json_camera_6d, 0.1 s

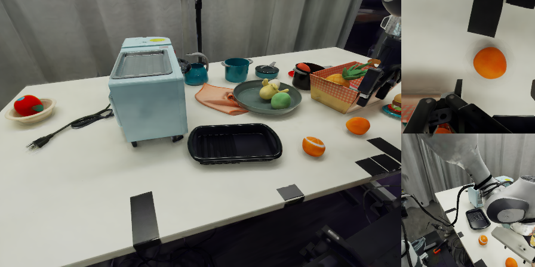R 473 -89 547, 3 79 61, -90 29 -33, 83. Camera 388, -3 -79 -62
{"arm": {"position": [0.473, -0.089, 0.547], "rotation": [0.442, 0.541, -0.715, -0.897, 0.292, -0.333], "gripper": 0.083}}

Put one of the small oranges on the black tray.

{"arm": {"position": [0.470, -0.086, 0.542], "rotation": [0.422, 0.553, -0.719, -0.906, 0.283, -0.314], "gripper": 0.082}}
